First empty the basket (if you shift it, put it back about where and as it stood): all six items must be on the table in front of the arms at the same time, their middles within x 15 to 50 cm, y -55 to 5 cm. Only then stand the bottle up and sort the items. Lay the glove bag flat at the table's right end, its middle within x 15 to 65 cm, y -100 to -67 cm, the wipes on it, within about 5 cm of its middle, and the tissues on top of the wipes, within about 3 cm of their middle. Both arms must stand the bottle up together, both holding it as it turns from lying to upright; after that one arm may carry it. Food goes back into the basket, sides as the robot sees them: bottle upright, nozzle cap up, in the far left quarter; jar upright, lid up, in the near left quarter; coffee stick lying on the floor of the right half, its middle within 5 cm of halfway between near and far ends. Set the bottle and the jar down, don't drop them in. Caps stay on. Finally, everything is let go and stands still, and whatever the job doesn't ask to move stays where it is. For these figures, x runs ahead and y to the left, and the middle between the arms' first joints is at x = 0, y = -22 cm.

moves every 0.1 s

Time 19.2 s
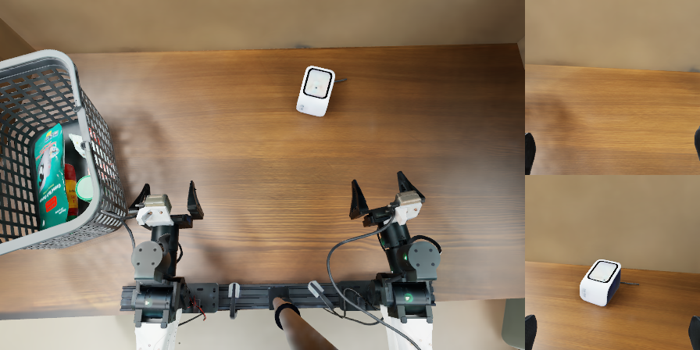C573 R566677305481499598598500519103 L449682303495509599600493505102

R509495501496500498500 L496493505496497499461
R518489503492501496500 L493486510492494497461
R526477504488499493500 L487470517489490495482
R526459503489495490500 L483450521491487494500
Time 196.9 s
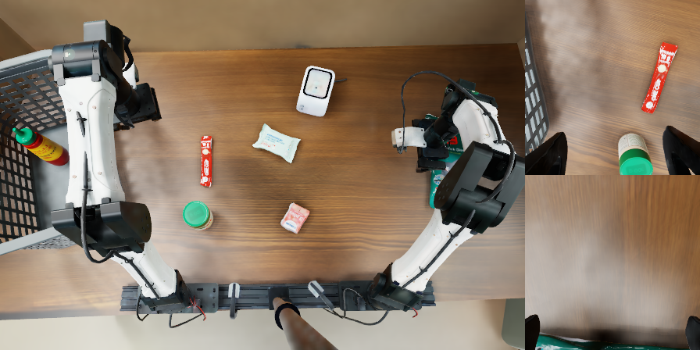C573 R609720337499600496502504600099 L435669335494599511596502529062

R458477506504509499500 L521517497496504499500
R470483502503508499500 L517510497498503499500
R470483502503508499500 L516510497499503499500
R466481504503508499500 L517512497499503499500
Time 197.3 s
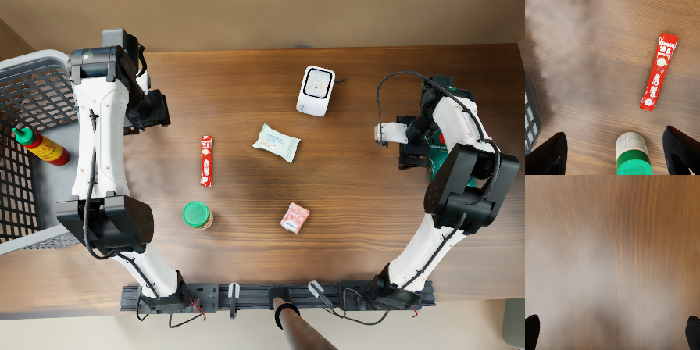C573 R597718338499600496508504600099 L438676334495600507596503526062

R460480505503508499500 L520514495499503499500
R468481503503506499500 L518506496
R469481502503507499500 L516505495501503499500
R466482502503507500500 L516507496502503499500
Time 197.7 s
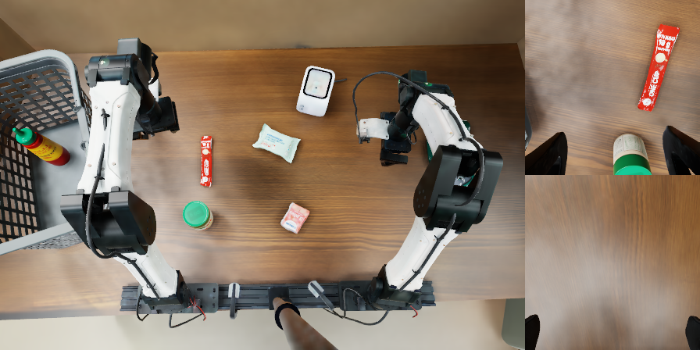C573 R586716339500600497512503599099 L441683334496600504597503524062

R461481502503508500500 L518511495501504499500
R468482502503506500500 L517506495500503499500
R468481503503507500500 L517506496500503499500
R465479505504507500500 L517509497501503499500
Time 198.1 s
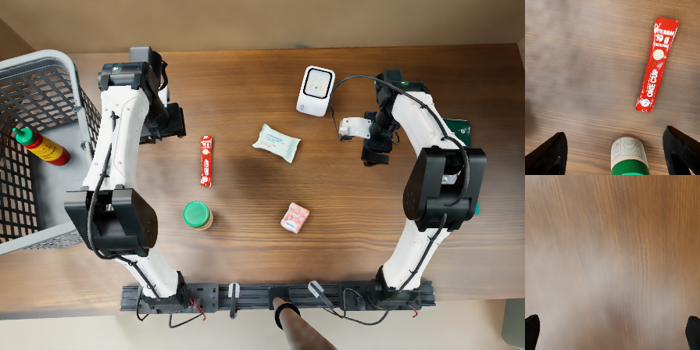C573 R574716339500600495516505599099 L444688333496600503598504521062

R460478508505508500500 L519514495500504499500
R468478511506506500500 L516507495501503499500
R469478512506507500500 L516506496501503499500
R466479511505507500500 L516508497501503499500
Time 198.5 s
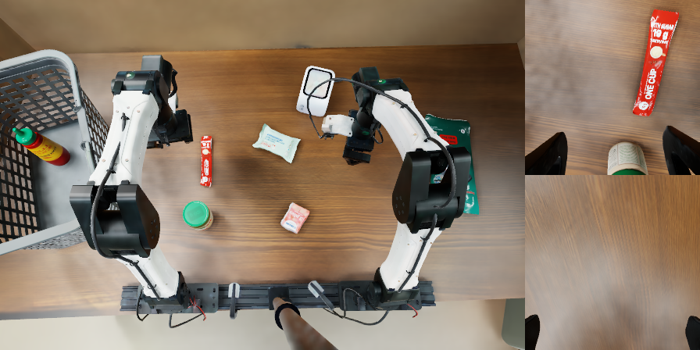C573 R563714339501600496520504598099 L447694333496600501598504518062

R460481512504508500500 L518512496501504498500
R467486510503506500500 L516507496501503498500
R468491509502507500500 L516508495500503498500
R465493507501507500500 L518510497501504499500
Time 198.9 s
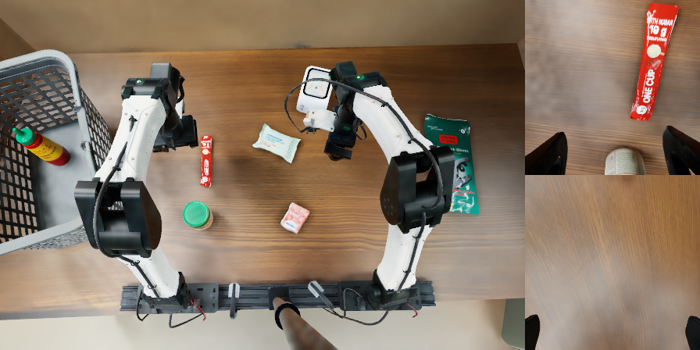C573 R551710341501600497524502597099 L449699332496600500599504516062

R460492510502508500500 L520514496500504499500
R467492508502506500500 L517510496500504499500
R467493508502507500500 L516511496499503498500
R465493508502507500500 L516515496499503498500
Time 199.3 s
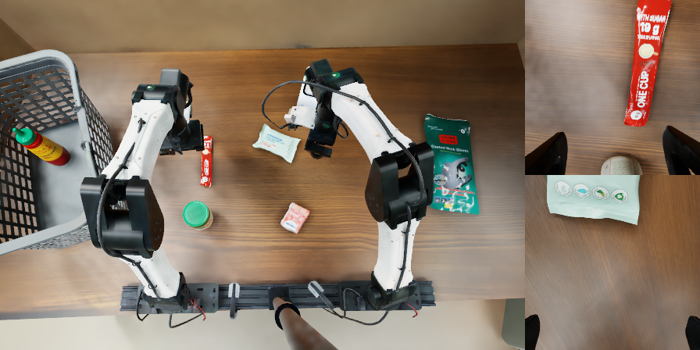C573 R539710342501600497528502596099 L452704332496600501599504512062

R460493510502508500500 L519520495498504498500
R467494507502506500500 L517516495497504498500
R467496507503506501500 L516516495497503498500
R468497507502507500500 L516517496497503498500
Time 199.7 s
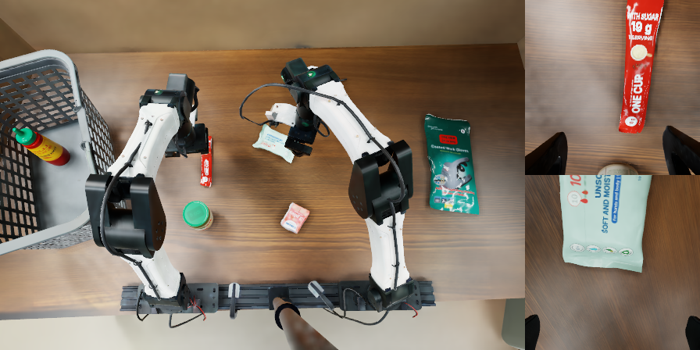C573 R528710344501600498532502595099 L454708331496600501599504510062

R468497508502507500500 L516519494496503498500
R469498506502506500500 L516518494496503498500
R478497505502504500500 L513513495497502498500
R483496506502504501500 L513512495497502499500
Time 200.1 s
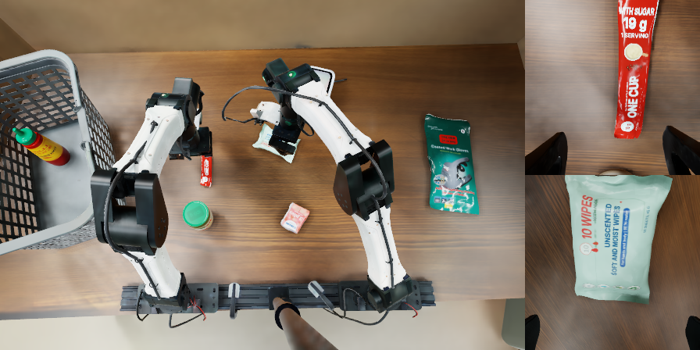C573 R519711344501600498536502593099 L456711331497600499600504509062

R486496506502504501500 L513512496497502499500
R485496505502503500500 L513513495497502499500
R485496503 L512513495497502499500
R486496503502502500500 L511512495497502499500
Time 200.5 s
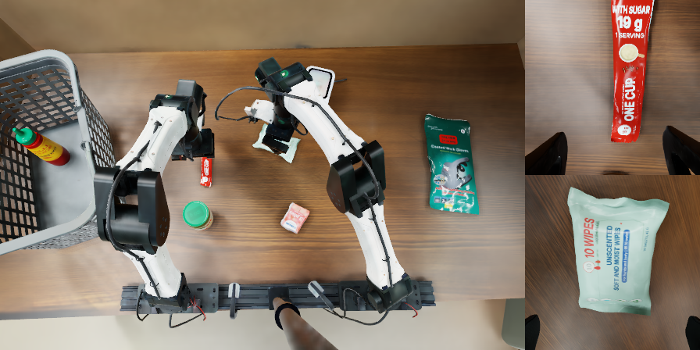C573 R515711345501600498538501592099 L457713331496600499600504507062

R488497504 L511511495497502498500
R490497504 L512511495497502498500
R489497504 L512511495498502498500
R492496503 L512510495498502499500
